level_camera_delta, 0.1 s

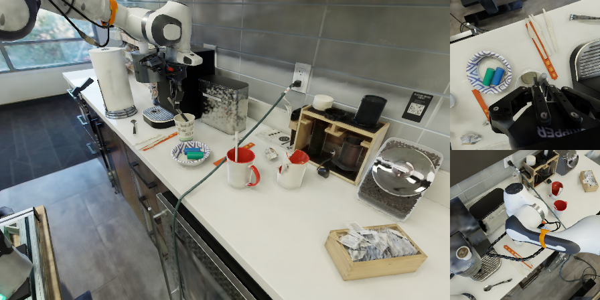R -191 345 861, -13 99 -3, -39 -2 92, 11. Camera 515, 1 54 84, 100 -1 0

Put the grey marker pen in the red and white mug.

R494442486498506502489
